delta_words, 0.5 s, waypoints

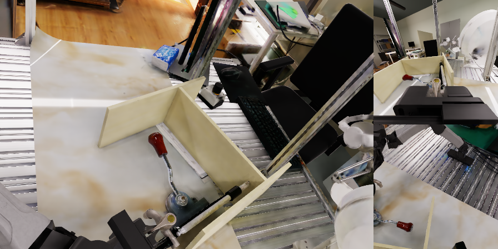R 146 610 288, 73 4 68, 68 13 -73, 5. Camera 765, 25 68 69, 94 -34 0

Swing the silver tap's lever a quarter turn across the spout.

R left 1 down 5 near 3 cw 3 tipleft 1 close 5
